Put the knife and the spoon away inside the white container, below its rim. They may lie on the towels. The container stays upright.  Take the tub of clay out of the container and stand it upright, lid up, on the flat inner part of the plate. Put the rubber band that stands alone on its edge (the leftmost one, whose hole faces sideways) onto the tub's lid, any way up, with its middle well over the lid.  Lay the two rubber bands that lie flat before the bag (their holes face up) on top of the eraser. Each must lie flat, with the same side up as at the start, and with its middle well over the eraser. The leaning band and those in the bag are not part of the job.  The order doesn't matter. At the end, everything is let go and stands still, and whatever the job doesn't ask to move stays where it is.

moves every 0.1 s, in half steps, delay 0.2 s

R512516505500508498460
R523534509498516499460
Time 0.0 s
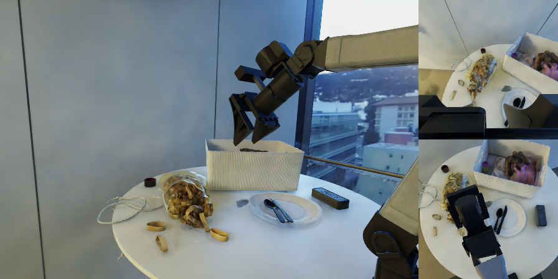C509 R525527401448565555574502568073

R547568515495532497460
R569602520490548494480
R591632533488564493500
R601642541488574493500
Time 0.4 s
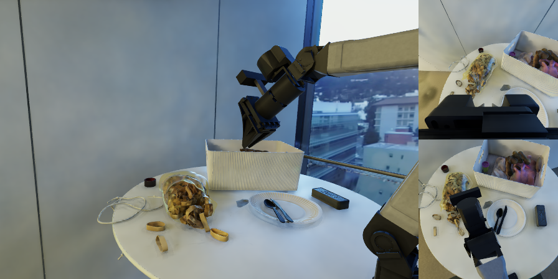C509 R527532402452566558578502563018

R599638543491576496500
R594624545493574498500
R571606544496562501500
R557596539498552500500
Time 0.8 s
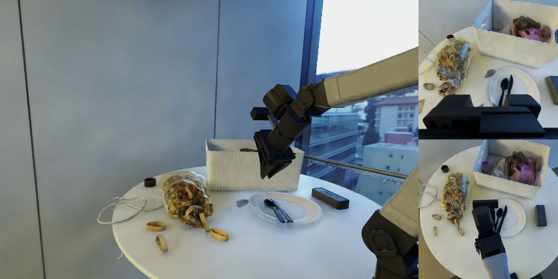C509 R543554406477573564594500533020

R537574532500536502500
R523556527502526501500
R513534517502516501500
R509524510500510502500
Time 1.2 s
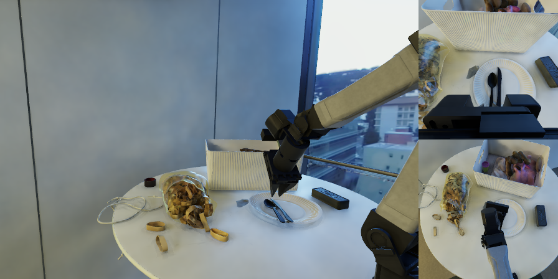C509 R551567411493575566599500511020

R511520501498508500500
R511522495496506499500
R512526491495506497500
R512526491493506498500
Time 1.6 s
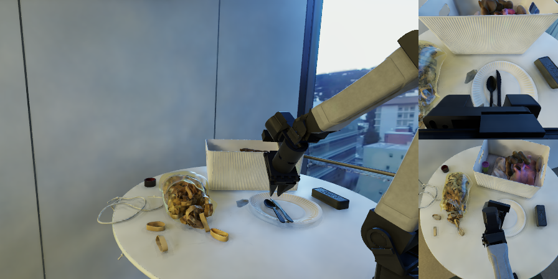C509 R551568414494572569600501507020

R510524491493504498500
R509516494495504497500
R505506497
hold
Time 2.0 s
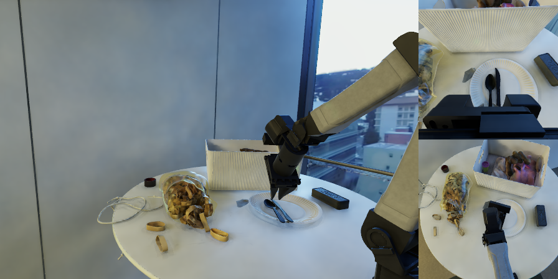C509 R552570413496574567600501505020

hold
hold
R502520510
R503538522
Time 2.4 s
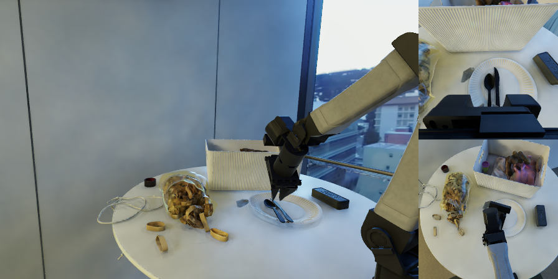C509 R553571413497574567600501504020

R505550528
R501548531
R491534531505496503500
R485524533507494504500
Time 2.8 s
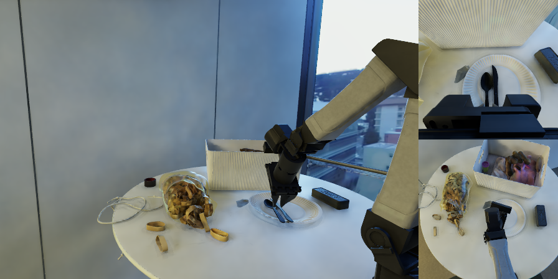C509 R555578415500576565600499501020

R488518519505494503500
R491506513503494503500
R490494511505494503500
R490492511505494503500
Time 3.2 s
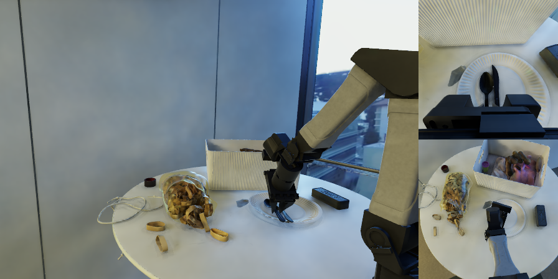C509 R555583417501576565600499501020

R490494509503492503500
R491494506503492503500
R493496504502494501500
R495496503
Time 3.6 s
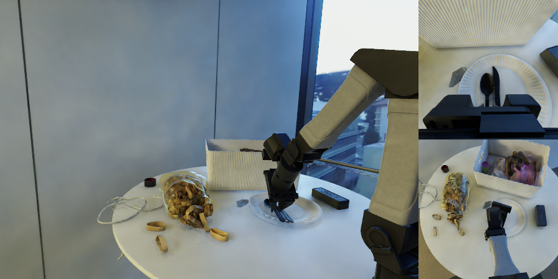C509 R554583418500575566600499501020

R496498501500498500480
R498498499500498500480
R498498500500500500490
R498498500500500500491
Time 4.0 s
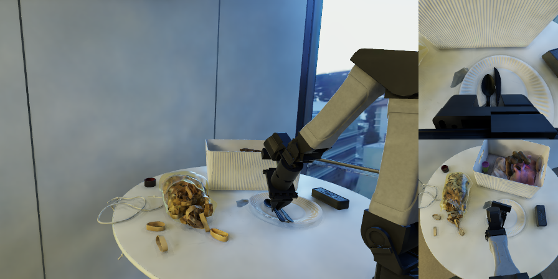C509 R554582419498574567600500504009

R498498500500500500491
R500478500
R502458501
R509418512504502501491
R513382526509502502491
R523350544515504502491
R535340551515504500491
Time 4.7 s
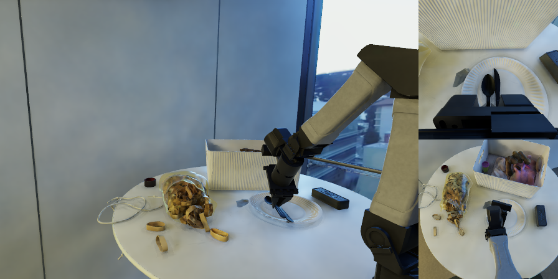C509 R554577419497574567600500504009

R542348560512504499491
R545360563509504496491
R543380580505502497491
R540400595503500495491
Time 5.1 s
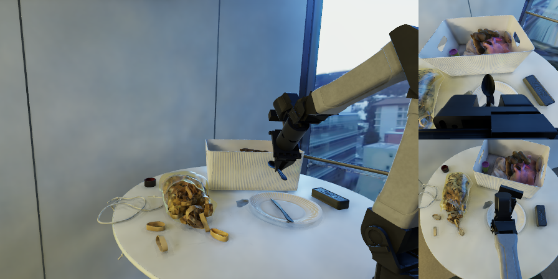C509 R557554430498565576600503501009

R539430614499500494491
R536448621497498495491
R533466632495498497491
R533474640497496497491
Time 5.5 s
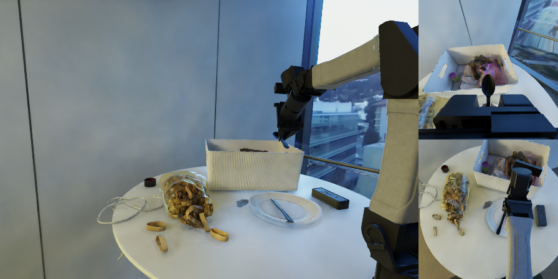C509 R565530451501557582600503497009

R534502642495496497491
R535526638493496498491
R533564615487496497491
R532594595483496498491
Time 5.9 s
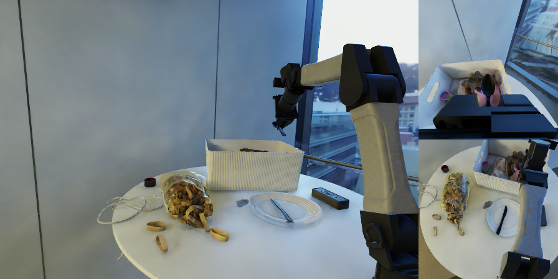C509 R570524474502554584600502497009

R530620563479496497491
R525632543477494498491
R520622524479494497491
R517604518485496498491
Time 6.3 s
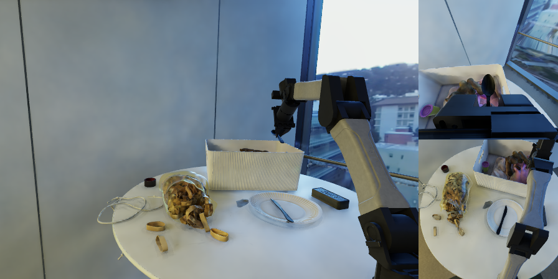C509 R575535494501556583600501498009

R511574512491498498491
R509554512
R507546511
R506548509
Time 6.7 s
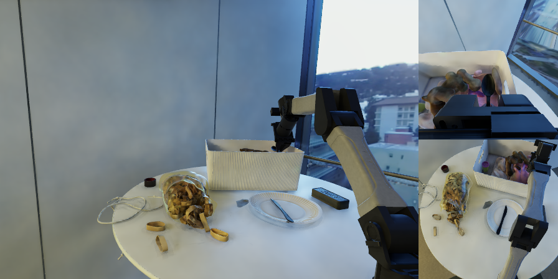C509 R577553497501565576600500499009

R506540507
R508530506
R508518506
R507518504
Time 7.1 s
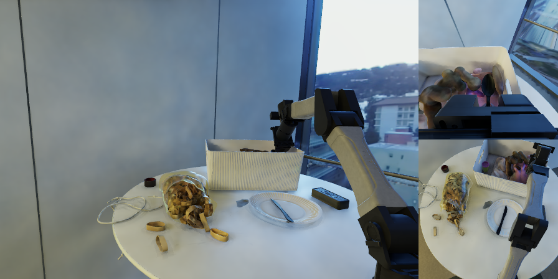C509 R577557497500565576600500500009

R507520502
R507522502
R506522500
R504522499
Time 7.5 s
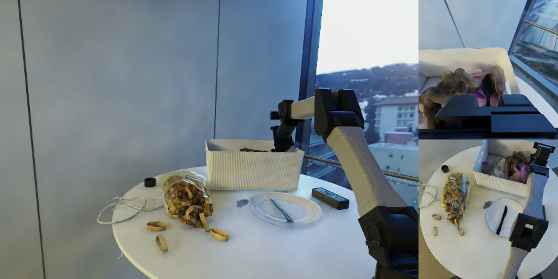C509 R578556498500564577600500500009

R501516498
R498506499
hold
R498494500
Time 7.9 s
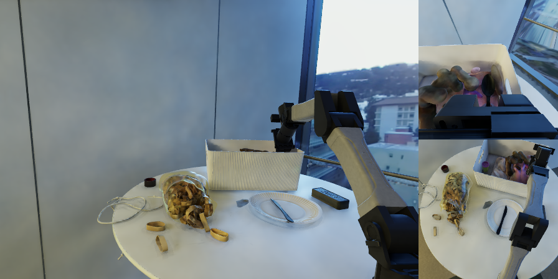C509 R578559498501565576600500499009

R498494500
R498494500
R498494500
R498494500
R498494500
R498496500
R498496500
R498494500
R500496502
R500496502
R500496502
R500496500
R500496500
R500496500500498500514
R500494500500498500514
R500494500500498500513
R500494500
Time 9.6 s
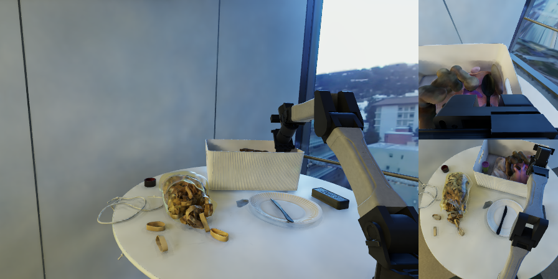C509 R578560498500565576600500500017

R499476496
R500458492
R496430466496500501510
R491416440494502501510
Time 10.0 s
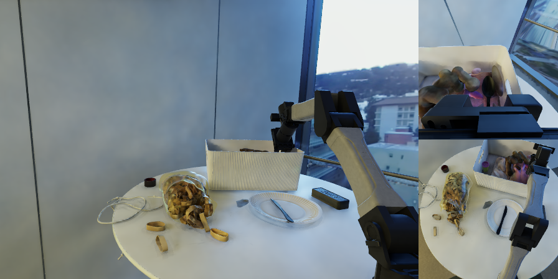C509 R578557498500564576600500500022

R483406391488502501506
R479382359490502500500
R470382332490502502500
R460396324494502501500
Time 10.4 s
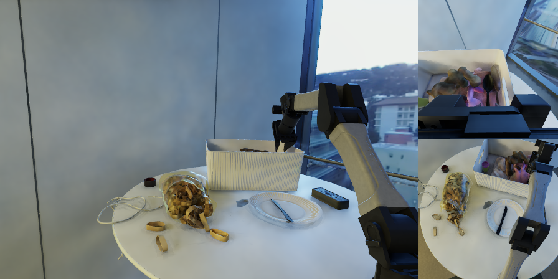C509 R578550493500566575600500500033

R460456316490504500500
R462512316485506500500
R467568327484508500500
R471592344487508499500
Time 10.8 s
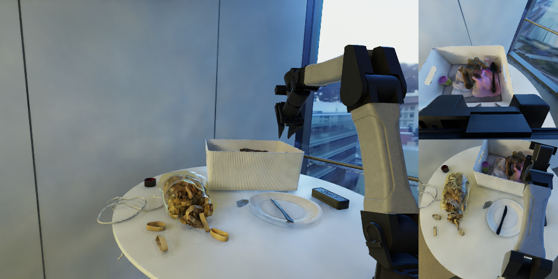C509 R571532463497569572600501503031

R474600362494510500500
R473596377500510502500
R474586397507510502500
R476580413509510504500
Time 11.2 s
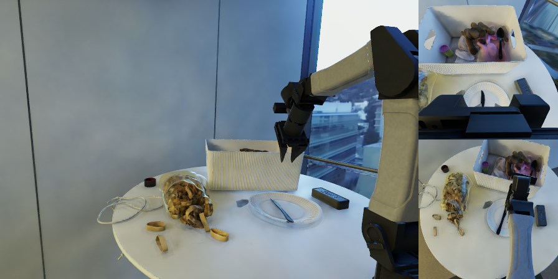C509 R566550434498579562600499504031

R481568439511510503500
R484560454511510503500
R489542480513510503500
R493530498513510503500
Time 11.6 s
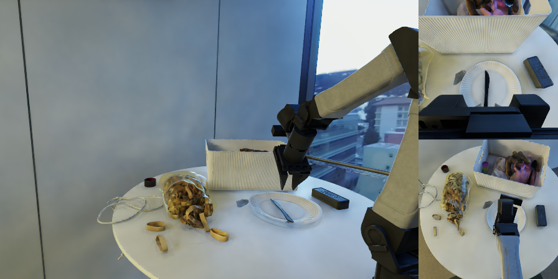C509 R562565416498581559600499505031

R498510509513510503500
R501500512513510503500
R501500506509508502500
R504502499504506501500
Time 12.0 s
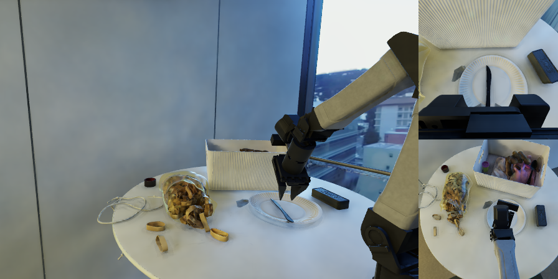C509 R560571414498580560600500503031

R505504495504506499500
R505506495
R505504495
R504498499
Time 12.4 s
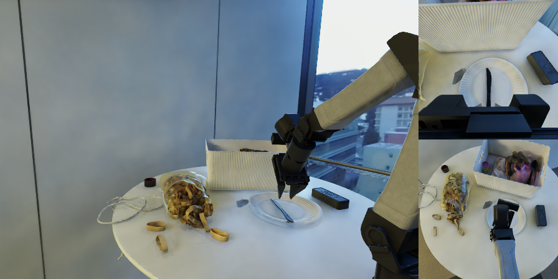C509 R560570415498578562600501502031

R501492504
R499494504
R500498500
hold
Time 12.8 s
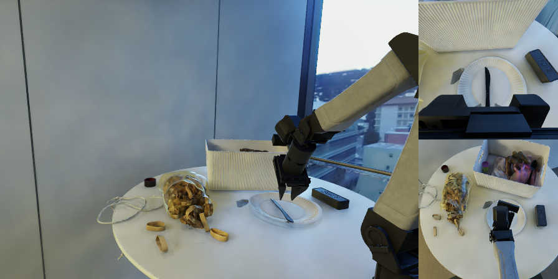C509 R561571415500578563600500500031

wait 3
R498522509
R497540521500498500500
R497556528
R499564529
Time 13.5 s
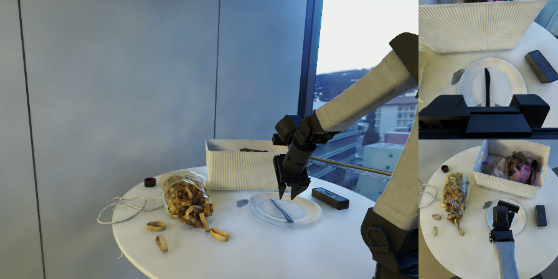C509 R560571415500577564600500499031

R498554525
R497542528504496501500
R498526523504496501500
R498516517
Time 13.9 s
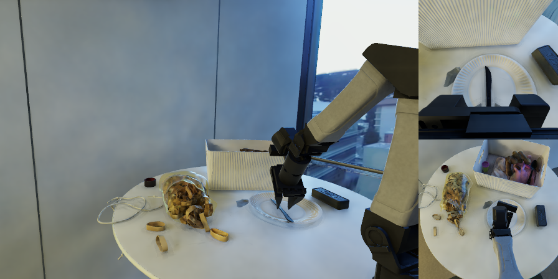C509 R560579417501578563600499500031

R501508512
R502508508
R503510505
R503512503
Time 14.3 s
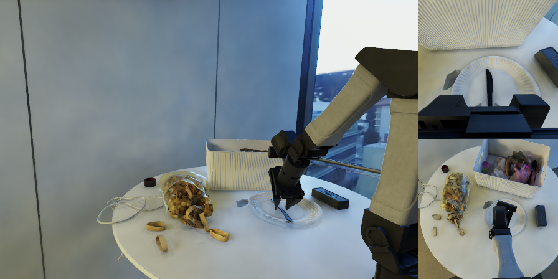C509 R559581420500576565600500500031

R502510501
R500506500
R499500502500498502468
R499498502500500502468
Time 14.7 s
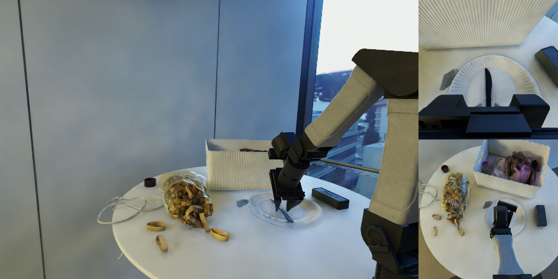C509 R560583420500577564600499501031

R499498502500500500481
R498500500500500500489
R498498500500500500489
R498498500500500500489
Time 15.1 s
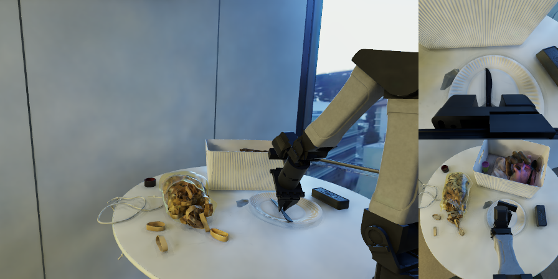C509 R560583420499577564600500501010

R500476502
R500454502
R506410507508500500490
R513370509517500502490
R521336519525500502490
R530322528527500499490
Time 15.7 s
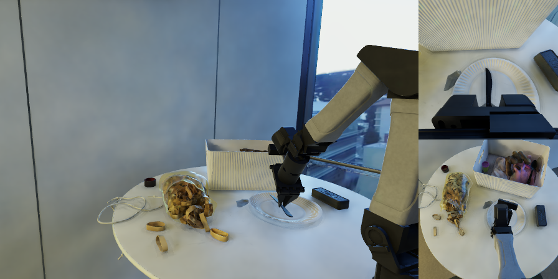C509 R560577421499576565600500502010

R534332545522500499490
R535348557520500497490
R533376582516498496490
R526402605511498495490
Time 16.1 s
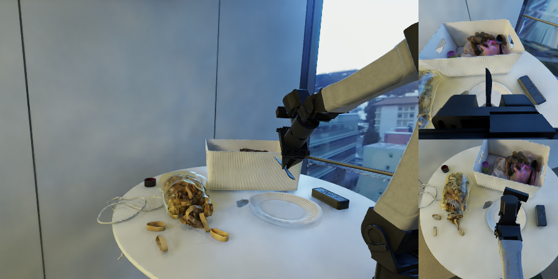C509 R563547430498562579600503500010

R522434629505496495490
R519452640503496495490
R519466648503496497490
R518472652504496499490
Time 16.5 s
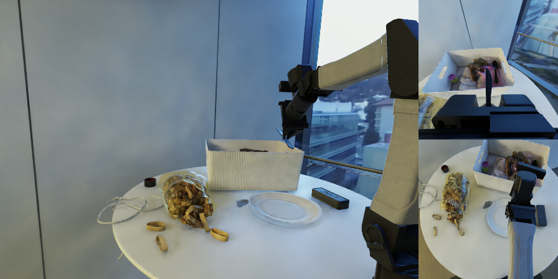C509 R568529451500553585600502499010

R518494652
R517514650
R518550619489494499490
R517578593481494497490
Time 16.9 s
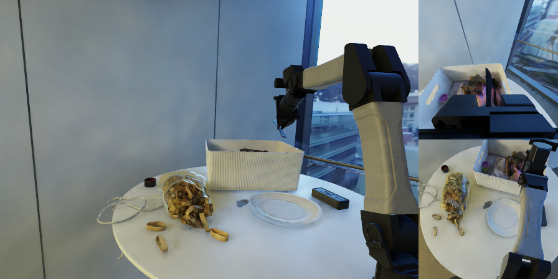C509 R570524476500549587600502499010

R518614545468494496490
R517634520462494495490
R514636490462496497490
R512626481464496497490
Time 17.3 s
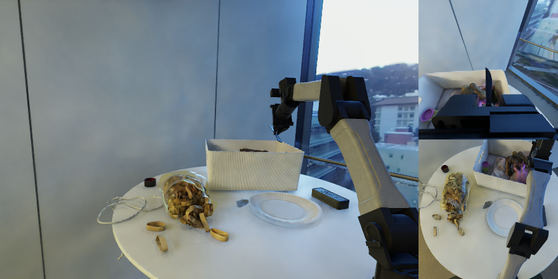C509 R573532497499550586600501501010

R509598477473496499490
R505578480479498499490
R506564482484498500490
R505558486487498499490
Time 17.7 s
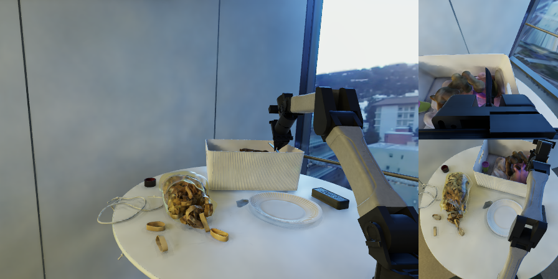C509 R575551497498564577600500503010

R504546491491500498490
R504538493494500500490
R503524497
R504516499
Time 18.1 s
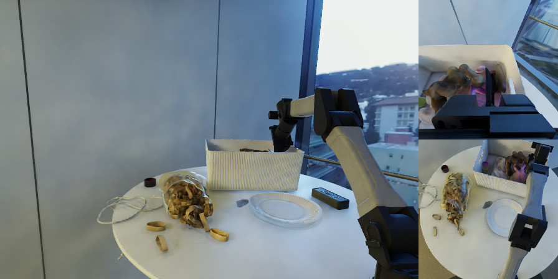C509 R575556495497567574600500504010

R504512499
R504512499
R503512497
R503508497
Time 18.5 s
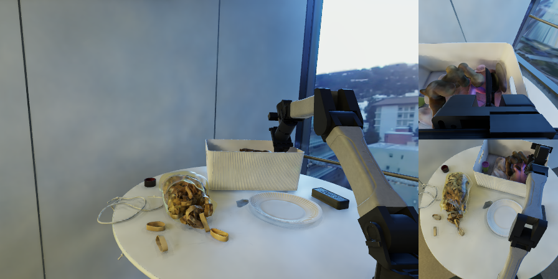C509 R575557495497568574600500504010

R502506500
R500504500
hold
hold
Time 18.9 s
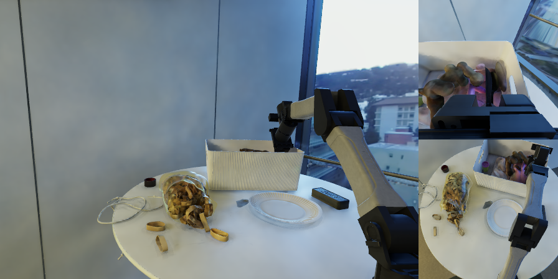C509 R576559495497568573600500504010

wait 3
R500502500498500500514
R500502500498500500512
R500500500498500500512
hold
R498478492502500500500
R497462488506500499500
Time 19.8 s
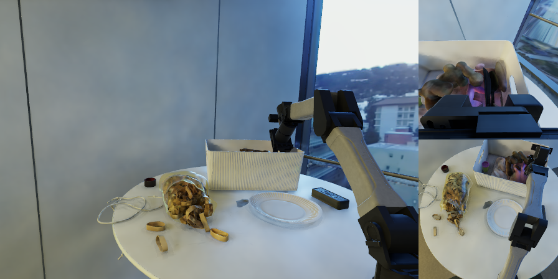C509 R576559495497568573600500503022

R490434484510498500500
R483408480516494498500
R450380480522484499500
R419360483528472497500
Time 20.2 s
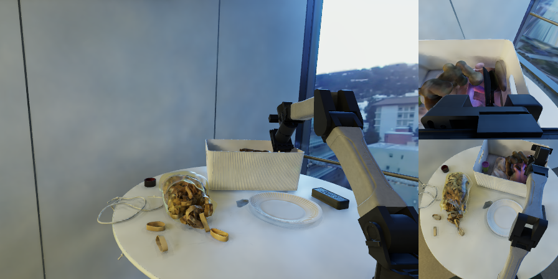C509 R576559495497569573600500503022

R367360488534456496539
R328372489534442496539
R306398491534432496528
R305414493532428496506
